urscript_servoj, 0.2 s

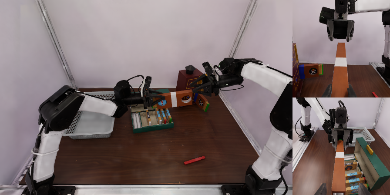R joints 4 102 95 -68 -74 -74, 343 -212 291, 0 96 -27, 100 0 0, 41. L joints -41 123 78 55 49 -10, 339 -67 243, -1 -99 11, -100 1 5, 21. Camera -176 10 659, 77 0 -63, 0 -100 0
servoj([0.0737, 1.7843, 1.6519, -1.1833, -1.2872, -1.2975]) # right
rq_move(143) # right
servoj([-0.7201, 2.1528, 1.3597, 0.9682, 0.8528, -0.1769]) # left
rq_move(199) # left

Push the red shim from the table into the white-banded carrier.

servoj([0.0255, 1.8069, 1.6986, -1.4407, -1.2522, -1.5580]) # right
rq_move(145) # right
servoj([-0.7063, 2.1201, 1.3310, 1.0063, 0.8650, -0.1849]) # left
rq_move(255) # left
